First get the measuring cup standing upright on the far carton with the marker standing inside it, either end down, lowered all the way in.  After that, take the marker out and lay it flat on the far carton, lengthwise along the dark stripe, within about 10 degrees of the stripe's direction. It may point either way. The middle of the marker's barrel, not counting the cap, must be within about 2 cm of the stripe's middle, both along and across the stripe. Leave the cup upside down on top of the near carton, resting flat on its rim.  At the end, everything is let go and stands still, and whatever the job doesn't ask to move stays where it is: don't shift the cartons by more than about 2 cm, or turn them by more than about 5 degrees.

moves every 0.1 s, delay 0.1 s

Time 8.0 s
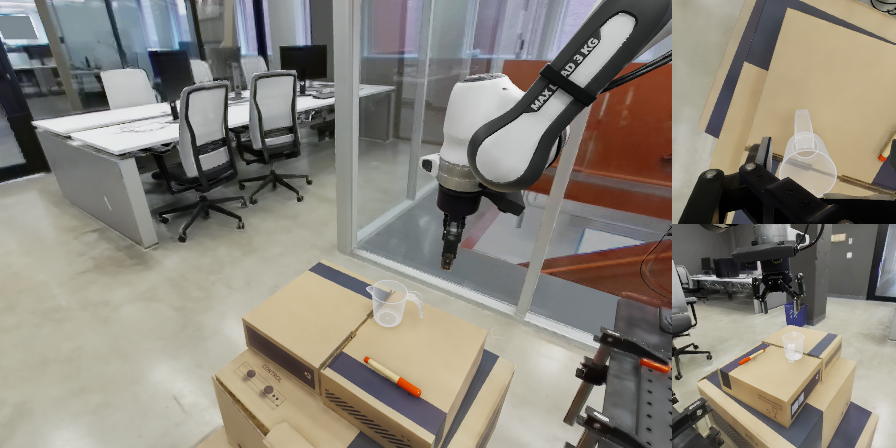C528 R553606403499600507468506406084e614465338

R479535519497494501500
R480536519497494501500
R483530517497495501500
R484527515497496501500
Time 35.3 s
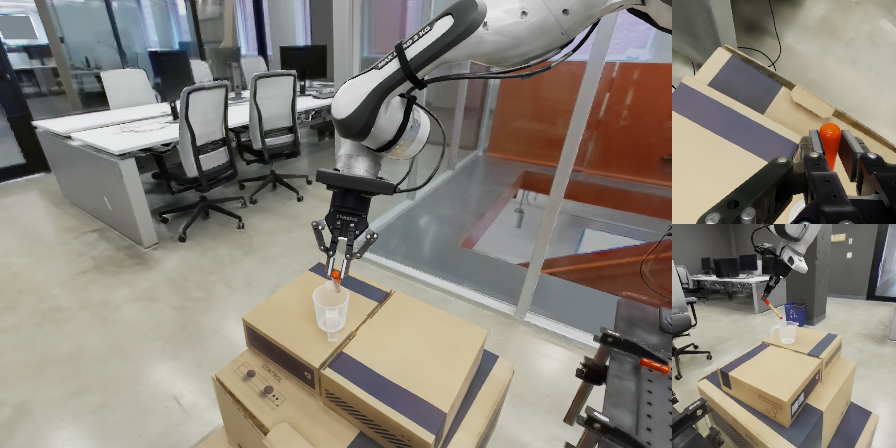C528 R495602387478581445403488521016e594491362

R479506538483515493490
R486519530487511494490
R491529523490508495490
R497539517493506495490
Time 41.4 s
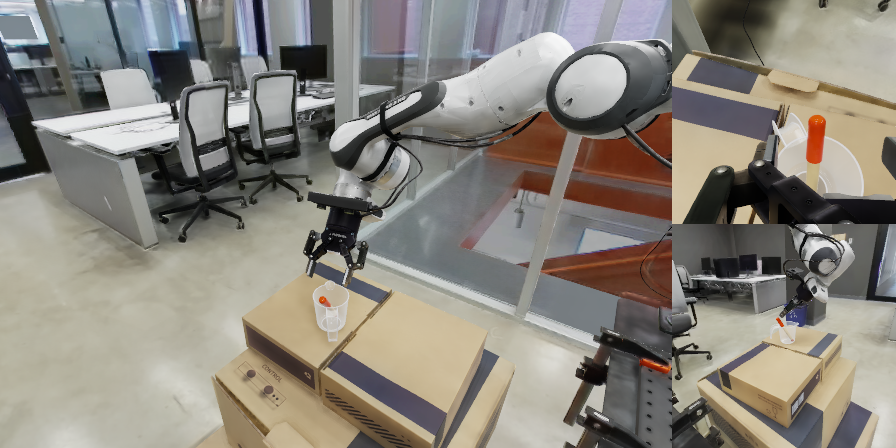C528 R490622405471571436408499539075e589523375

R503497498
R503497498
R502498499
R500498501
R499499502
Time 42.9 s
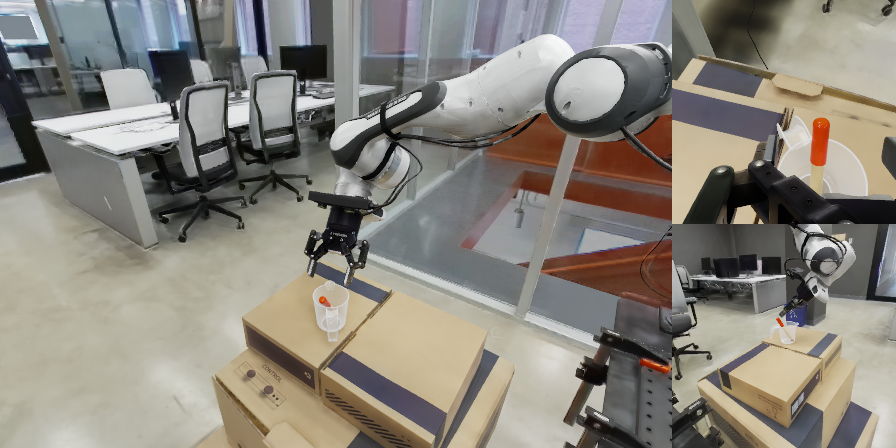C528 R491621405473570434408500539075e589524375

hold
hold
hold
hold
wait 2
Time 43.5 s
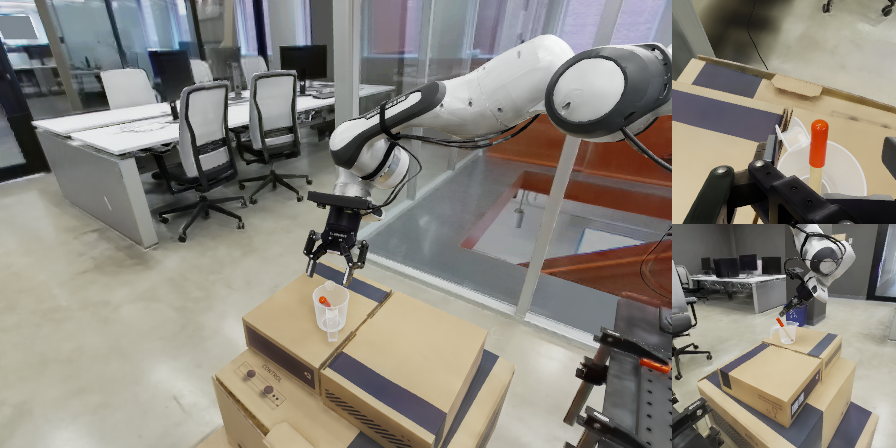C528 R491621404473570434408500538075e588524375

hold
R501502500502500499500
R501504499
R499510495505499498500
R498515492507499497500
R497520489510499496500
R498523488511499496500
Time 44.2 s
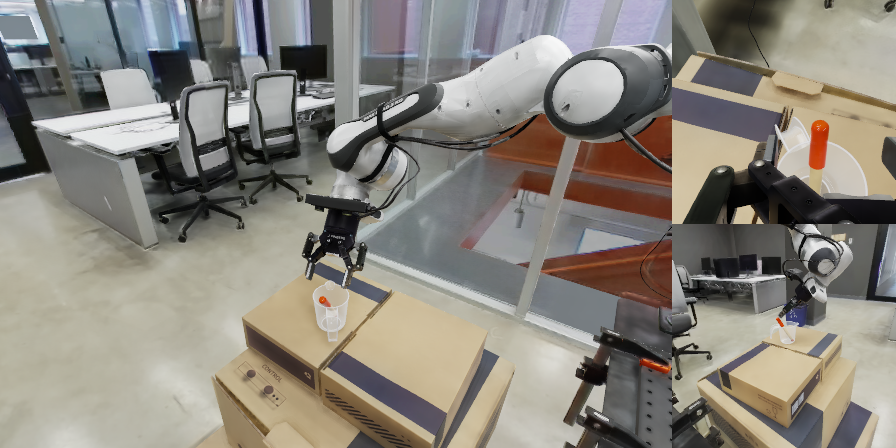C528 R490623403474572436407500538075e587524374

R501518489510499496500
R505512492508499497500
R507504497506499498460
R509500500504500498460
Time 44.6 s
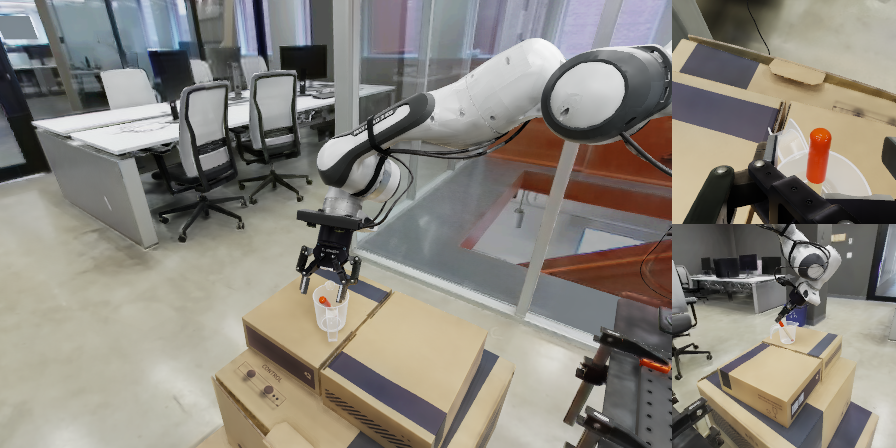C528 R487629400477577441407500537074e584523371

R509498501503500499460
R508498501503500499460
R508498499503500499460
R507499499503500499460
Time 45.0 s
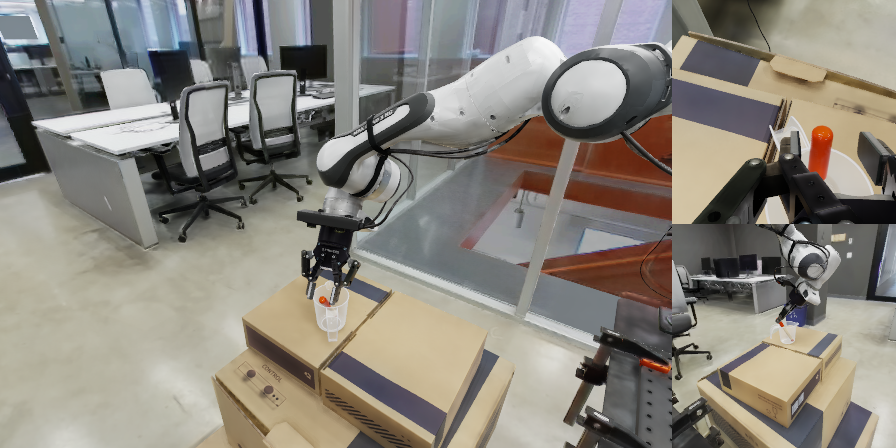C528 R488629400477578442407500537040e584522371

R508499497502500499465
R508501495500500499474
R507503495499500499484
R505504496499500499485
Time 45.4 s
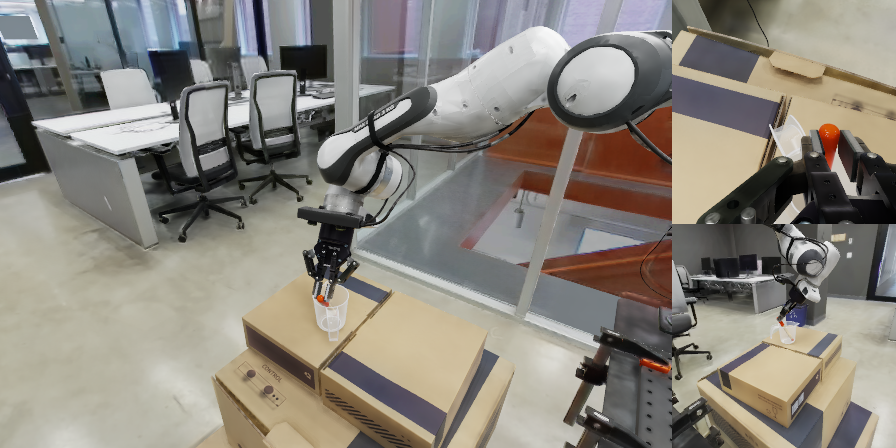C528 R488628401477579444407499537016e585519370

R503504498499500500485
R501503499500500500485
R500503500
R499503500
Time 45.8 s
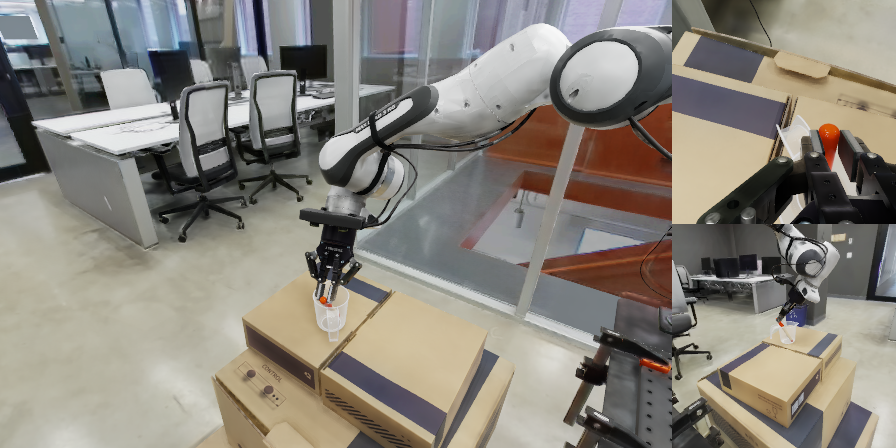C528 R490628400478579444407500537016e585518370

R499503500
R499503500
R499499499
R499495499
R498483499
R498472498
R498457497
R498446496
R500443495
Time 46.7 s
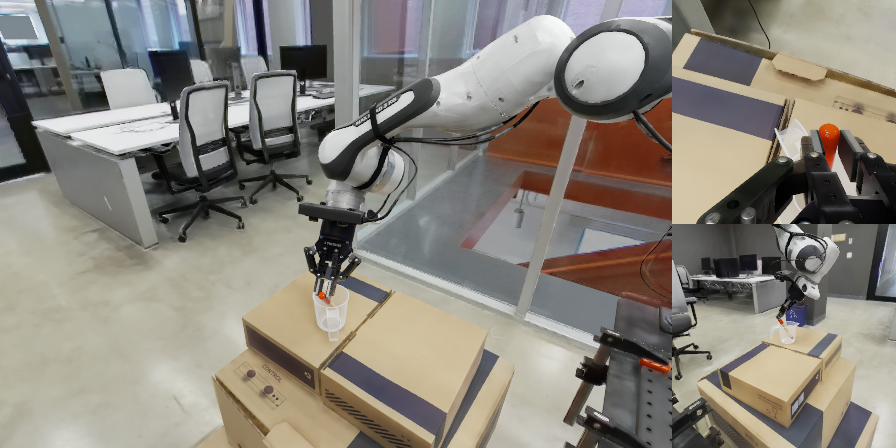C528 R489624400477580444407499537016e586515370

R502444493
R503455493497500499490
R504466493497500499490
R504478494497500499490
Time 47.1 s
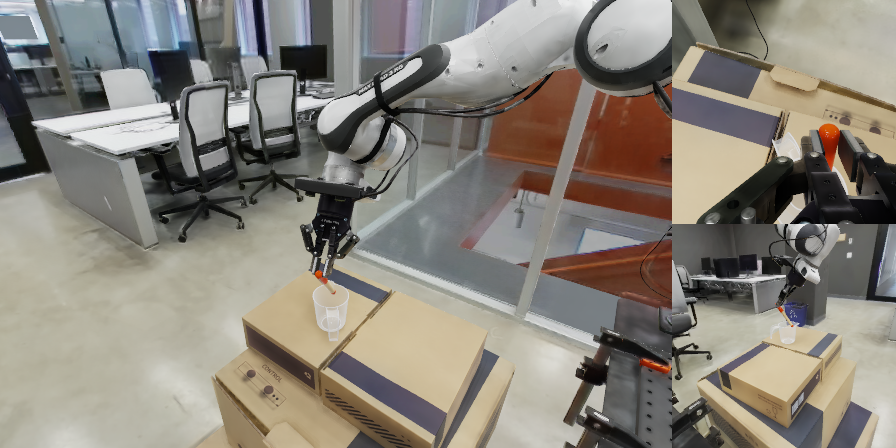C528 R488611400477580445407498537016e588507368

R503486494497500499490
R502489495497500499490
R501490495497500499490
R500490497
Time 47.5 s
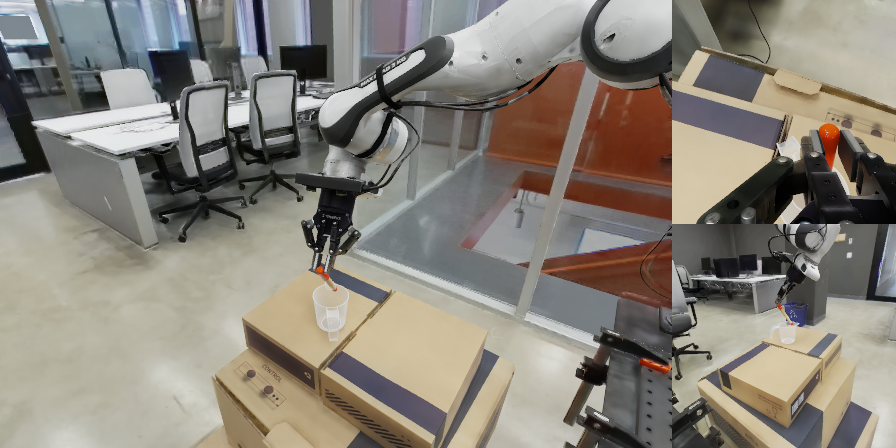C528 R489608399478580444407499536016e588505367

R499492499
R499495500
R498498500
R498500500
